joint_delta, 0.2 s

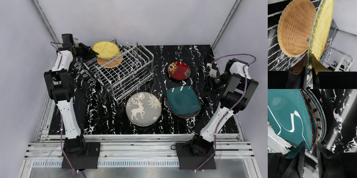R joints -29 121 92 -79 -32 -40, 302 -389 89, 3 58 -82, 11 -81 -57, 19. L joints 8 132 113 -30 38 -52, 567 266 155, 61 -53 -58, 39 -44 81, 6. Camera -169 11 963, 50 1 -86, 0 -100 -1

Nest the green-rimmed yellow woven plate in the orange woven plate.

R500500500500500500501 L501514517479546513494
